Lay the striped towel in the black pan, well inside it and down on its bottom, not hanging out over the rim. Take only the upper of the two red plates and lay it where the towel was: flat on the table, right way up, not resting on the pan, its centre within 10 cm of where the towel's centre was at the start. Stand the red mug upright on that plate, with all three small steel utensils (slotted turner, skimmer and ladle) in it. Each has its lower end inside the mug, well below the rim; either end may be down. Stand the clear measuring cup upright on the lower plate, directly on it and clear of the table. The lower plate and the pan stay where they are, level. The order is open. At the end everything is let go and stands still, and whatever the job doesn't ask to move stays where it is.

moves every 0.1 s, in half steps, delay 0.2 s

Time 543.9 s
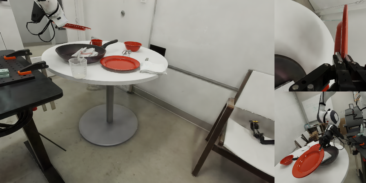C531 R376538504482548586507413550006e374403402

R464464594513512501495
R464484594511512502495
R469504595508512504495
R472518595508514504495
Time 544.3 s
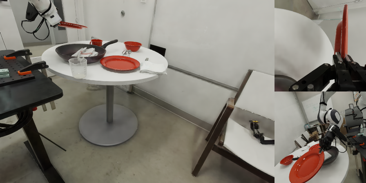C531 R367537510485548587508413549006e372404406

R481540587504512507495
R493556579502512506495
R507556572501512504495
R518562567501512504495
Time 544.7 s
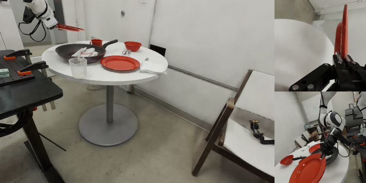C531 R360545514486550586510415551006e374409413

R523562567501510504495
R522556565502510503495e516560559
R522532565504510502495e506544544
R517522565506508501495
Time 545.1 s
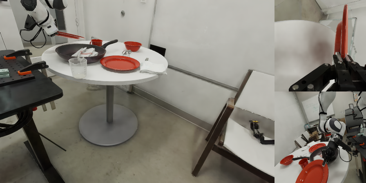C531 R360558514486554583512418556006e378416420

R514512565508508502495
R518508563508508502495
R519508562508508502495
R521500560510508501495
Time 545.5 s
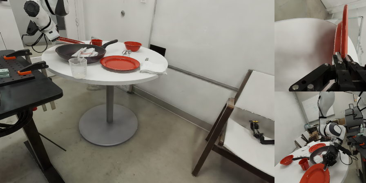C531 R360565515486557581513420558006e379421425

R521500556510508501495
R519502554510508501495e496522522
R518504553511508502495e494524523
R517506554511508502495
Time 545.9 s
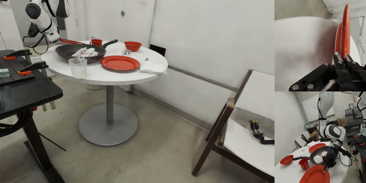C531 R360567516486557581512420558006e379423427

R515506555512510504495
R516502552511510505495
R516500549511510505495
R515498548508510504495
